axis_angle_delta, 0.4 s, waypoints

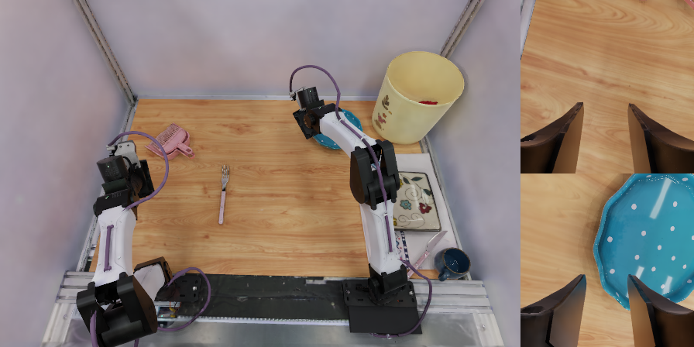R 537 -151 80, 62 -5 -78, 35 -87 34, 42. L 271 389 146, 73 19 -66, 25 -97 0, 42. Camera -166 12 966, 51 3 -86, 2 -100 -2

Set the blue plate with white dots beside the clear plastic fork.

right position: 2.0 0.7 -3.9; rotation: 0.27 -0.23 -0.93 0.1; gripper: 4.2
left position: 0.0 0.0 0.0; rotation: 0.36 -0.08 -0.93 0.1; gripper: 4.2
